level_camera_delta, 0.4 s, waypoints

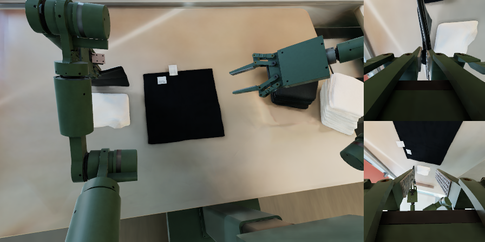R 217 493 285, -72 70 4, 17 22 -96, 49. L -217 617 366, -4 96 28, 12 28 -95, 9. Camera 774, 11 95 31, 99 -12 0

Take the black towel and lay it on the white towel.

R500500500500500500501 L514554396554500507491
